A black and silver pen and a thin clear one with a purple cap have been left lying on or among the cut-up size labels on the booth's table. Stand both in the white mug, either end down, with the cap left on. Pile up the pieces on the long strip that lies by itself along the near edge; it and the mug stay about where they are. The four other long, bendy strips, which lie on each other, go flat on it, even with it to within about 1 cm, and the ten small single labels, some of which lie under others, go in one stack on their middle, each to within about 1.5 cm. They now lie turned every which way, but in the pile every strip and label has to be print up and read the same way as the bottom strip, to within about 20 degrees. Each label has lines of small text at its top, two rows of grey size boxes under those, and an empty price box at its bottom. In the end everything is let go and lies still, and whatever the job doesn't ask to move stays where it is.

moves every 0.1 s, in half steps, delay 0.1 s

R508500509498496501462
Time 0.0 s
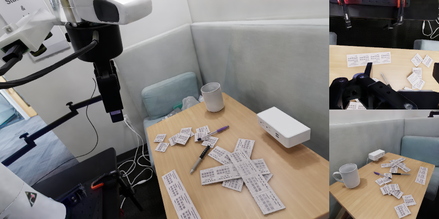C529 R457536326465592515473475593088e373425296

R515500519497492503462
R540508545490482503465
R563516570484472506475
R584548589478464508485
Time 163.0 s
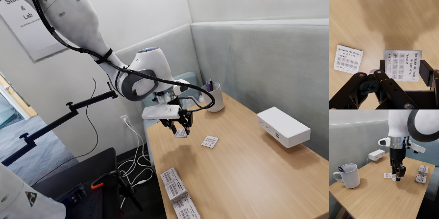C529 R473611380497600500416498554054e423451346

R484494405498620494490
R487492405498620494490
R489492405496620493490
R491490407498620491490
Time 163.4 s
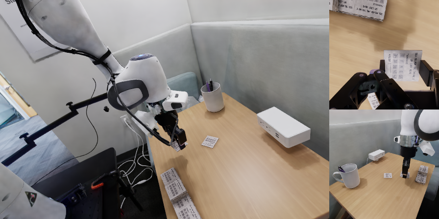C529 R469611368497600500455499589054e421449344

R491490407498620491490
R492490405496620493490
R494490404496620493490
R497488402498620494490e506486469
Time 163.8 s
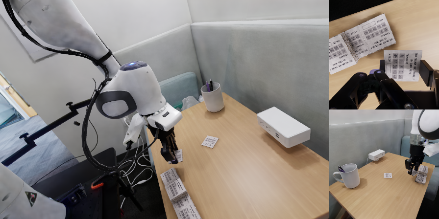C529 R465612352497600500522501598054e421447342

R497488402498620494490e510486465
R498488406498614494490
R496490413498610494490
R498492429498594494490
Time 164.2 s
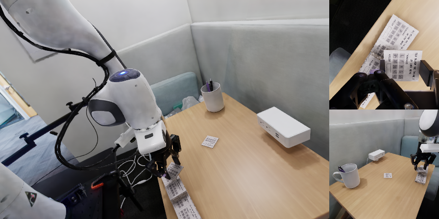C529 R462611340497600500567503574054e422445339

R500496440498580494490
R506506457498560494490
R509518467498542494490
R512524480496526493490
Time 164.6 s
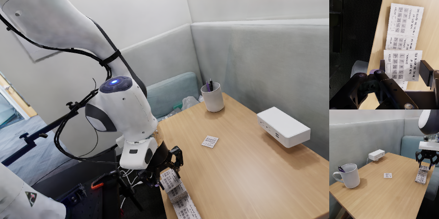C529 R460612331497600501591503541054e424445335

R516532484495514494490
R520532489495506497490
R522530489495502497490
R524522488495500497490
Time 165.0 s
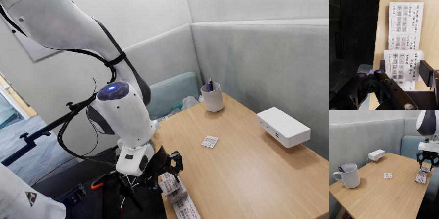C529 R459614331497600501594502535054e427447334

R522516489495500494490
R522512489495498494490
R522510489495498494490
R521510488495498497490
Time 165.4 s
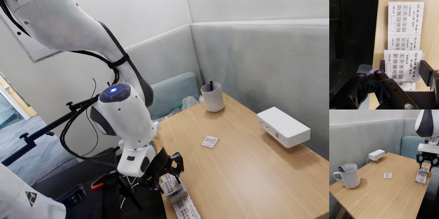C529 R459615331498600501594502535054e429448334

R517510489
R511508491
R506506492
R505502493
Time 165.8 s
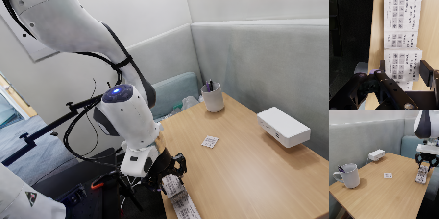C529 R461616330499600499594501535054e430450335

hold
hold
R500496503
R497496505
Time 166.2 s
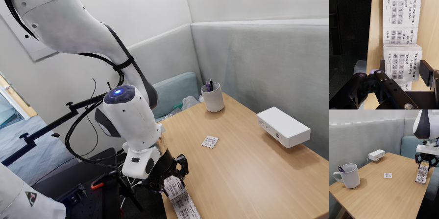C529 R462617328499600499594501535054e430450335

R495498507
R494498505
R494498502
R496498501
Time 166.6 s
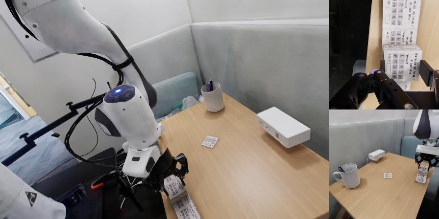C529 R462616329499600498593501536054e430450335

R496498501
R496498501
R496498501
R496498501
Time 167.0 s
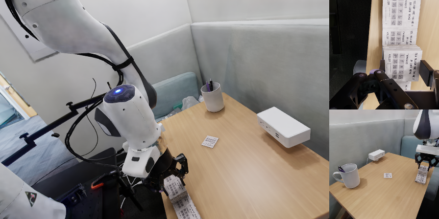C529 R462617329499600498594501535054e430450335

R497498503
R500498503
R500496503
R501496502
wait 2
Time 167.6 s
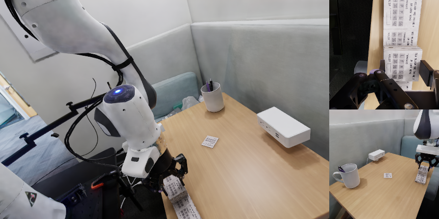C529 R462616329499600499594502535054e430450335

hold
hold
hold
hold
R500500500500500500524
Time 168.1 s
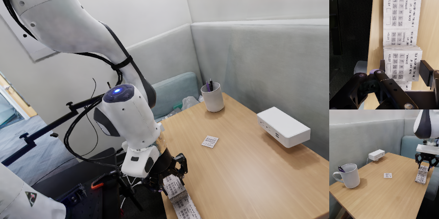C529 R462616329499600499594501535054e430450335

R500498500500500500524
R510488515500496500523
R520480528502492499515
R542476561500484497505
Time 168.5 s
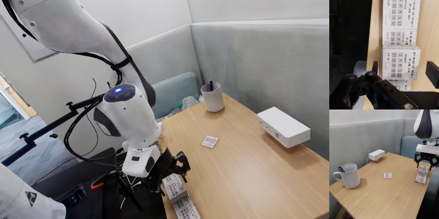C529 R463616330498600499593502536075e429449336

R561478590500476497500
R577486610500470497500
R589496621500466497500
R598506622499464498500
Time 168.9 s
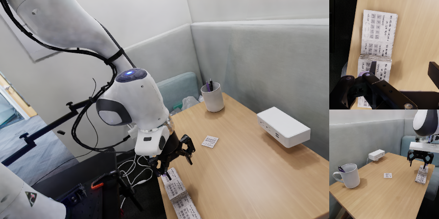C529 R471611345499600501587500550077e423448342

R605516618499464498500
R610542614496464498500
R612564615496464498500
R607586609495466497500
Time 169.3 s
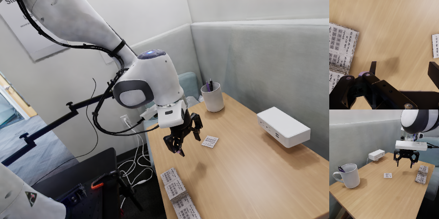C529 R484610362499600502576500565077e422453349

R602600605495466497500
R579600583496474498500
R558594564499480498500
R537576542499486498500
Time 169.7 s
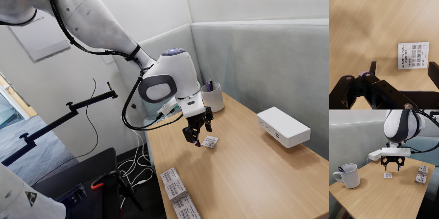C529 R495619374500600500568500574077e426464356

R523560528500490500500
R515542519501492502500
R511532517503494500500
R507526515503494500500
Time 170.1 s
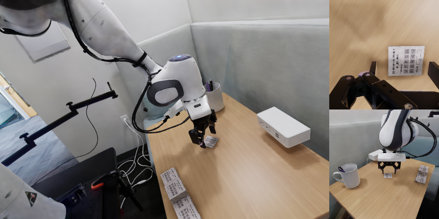C529 R497624376500600499566501575077e427469359

R506524513503494500500
R504524515503494500500
R504524515503494500500
R505522512
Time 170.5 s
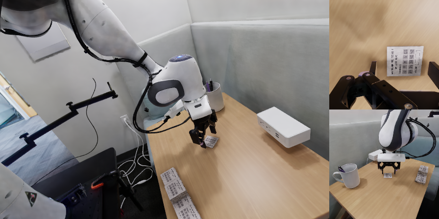C529 R498624376500600499566501575077e428470359

R506518508
R505510503
R504502502
hold
